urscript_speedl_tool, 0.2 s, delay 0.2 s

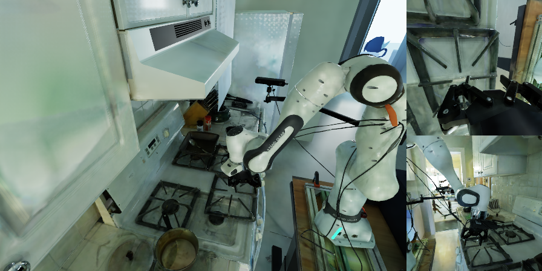R 205 759 681, 23 97 -5, 93 -24 -27, 89. Camera 803, 0 54 84, 100 0 0

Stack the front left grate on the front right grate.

speedl(in_tool([-0.001, -0.005, 0.016, 0.00, 0.00, 0.00]), a=5)
rq_move(0)
